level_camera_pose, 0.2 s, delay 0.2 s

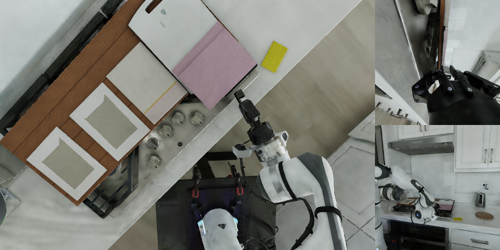R 192 669 -11, -47 21 86, -16 -98 16, 24. Camera 759, 4 99 -16, 100 -4 0
R548667247453521586484402516024

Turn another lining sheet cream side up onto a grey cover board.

R547669248455522587484403516024
